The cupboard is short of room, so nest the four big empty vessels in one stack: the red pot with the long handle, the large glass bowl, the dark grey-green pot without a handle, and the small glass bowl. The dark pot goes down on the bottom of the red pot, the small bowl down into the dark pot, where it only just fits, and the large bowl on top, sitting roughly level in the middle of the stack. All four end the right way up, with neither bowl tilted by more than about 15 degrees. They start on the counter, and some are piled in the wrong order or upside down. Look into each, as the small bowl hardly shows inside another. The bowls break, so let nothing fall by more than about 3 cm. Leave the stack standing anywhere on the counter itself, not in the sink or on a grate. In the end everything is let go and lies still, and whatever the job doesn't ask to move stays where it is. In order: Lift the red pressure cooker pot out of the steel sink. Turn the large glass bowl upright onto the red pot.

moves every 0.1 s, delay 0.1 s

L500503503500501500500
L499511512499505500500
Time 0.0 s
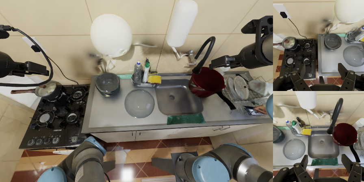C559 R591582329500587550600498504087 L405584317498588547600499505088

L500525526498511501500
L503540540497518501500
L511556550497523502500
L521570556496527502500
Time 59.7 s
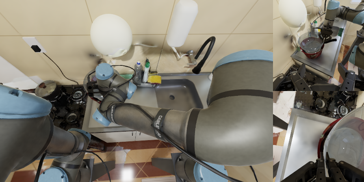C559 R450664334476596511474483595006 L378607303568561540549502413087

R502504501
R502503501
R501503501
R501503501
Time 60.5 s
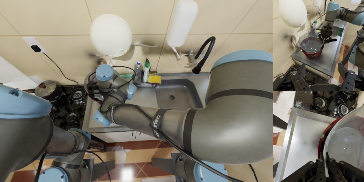C559 R451666334476596511474483595006 L378607303568561540549502413087

R501504501
R501504501
R501502501
hold
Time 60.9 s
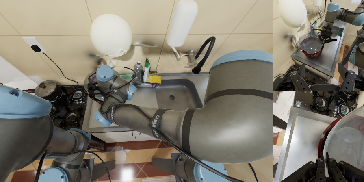C559 R451667334476596511474483595006 L378607303568561540549502413087

hold
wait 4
R501501501500499500519
R501501501500499500519
R500502500500500500519
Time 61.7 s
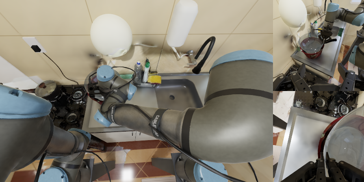C559 R451667335476596511473482595016 L378607303568561540549502413087

R500503500500500500508
R500503499
R500502499
R501496498
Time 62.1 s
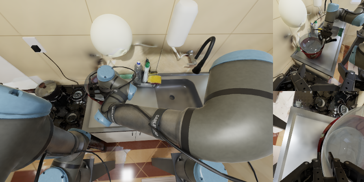C559 R451667335476596511473482595024 L378607303568561540549502413087

R501490497
R500485497
R499485497
R499485496
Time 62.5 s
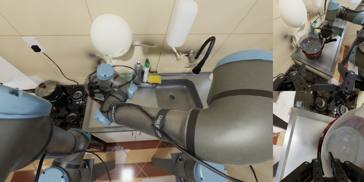C559 R452663335476596511473482595024 L378607303568561540549502413087

R499485495
R499484495
R499485495
R499485496500500500540
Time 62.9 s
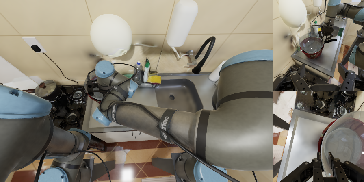C559 R452658334476596511473482595024 L378607303568561540549502413087

R498485496500500500540
R498484497500500500540
R498484496500499500540
R499484497500499500539
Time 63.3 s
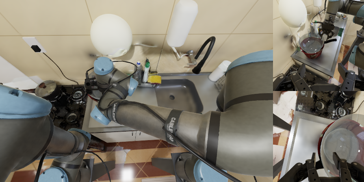C559 R452653333476596511474483595061 L378607303568561540549502413087

R498485497500499500526
R498490498500499500514
R498495498
R499499498
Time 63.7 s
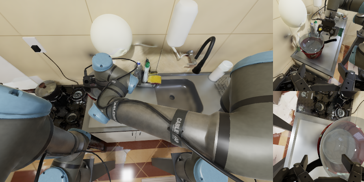C559 R452649333476596511474483595088 L378607303568561540549502413087

R498499498
R498500498
R499500498
hold
hold
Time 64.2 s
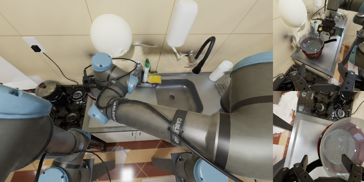C559 R452649332476596511473483595088 L378607303568561540549502413087

hold
R506495498500501500500
R522482495500503500500
R545465489500507500500
R568454484500510500500
R585451480500512500500
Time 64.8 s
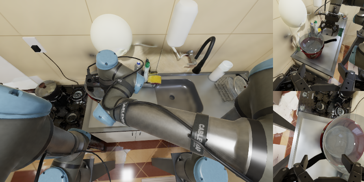C559 R465639328477596512479483596088 L378607303568561540549502413087

R592455476500512500500
R592464474501512500500
R584475474501511500500
R568485479500509500500
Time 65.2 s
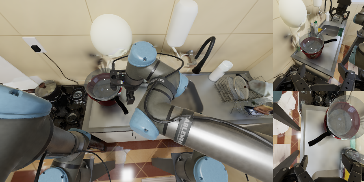C559 R497624318479596516493482598088 L378607303568561540549502413087

R544492487500506500500
R520497495500503500500
R506500500
hold
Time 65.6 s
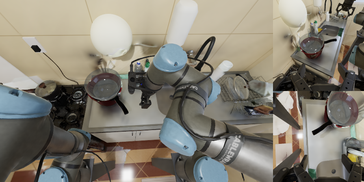C559 R508622314479596517498482598088 L378607303568561540549502413087

hold
hold
hold
hold
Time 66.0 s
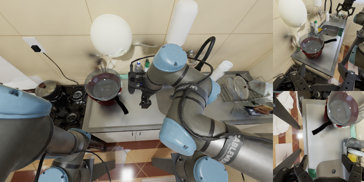C559 R508622314479596517498482598088 L378607303568561540549502413087

hold
hold
hold
hold
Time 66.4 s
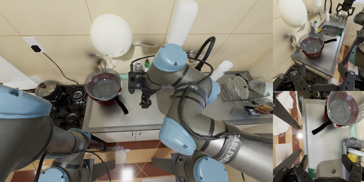C559 R508622314479596517498482598088 L378607303568561540549502413087

hold
hold
hold
hold
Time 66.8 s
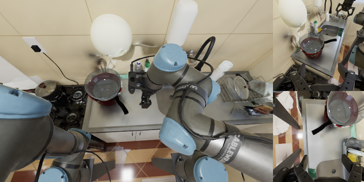C559 R508622314479596517498482598088 L378607303568561540549502413087

done
